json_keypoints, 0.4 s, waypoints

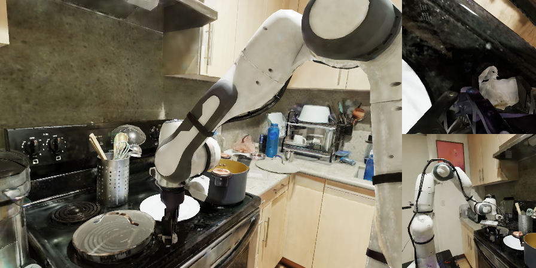R 515 -10 21, 0 0 -100, -51 86 0, 48. Camera 86 464 441, 57 -80 -17, -81 -59 6
{"arm": {"points": [514.9, -9.7, 140.7, 532.3, -39.0, 20.7, 497.2, 19.8, 20.8]}}

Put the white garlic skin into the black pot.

{"arm": {"points": [515.7, -9.7, 252.1, 522.5, -21.7, 132.1, 508.3, 2.0, 132.1]}}
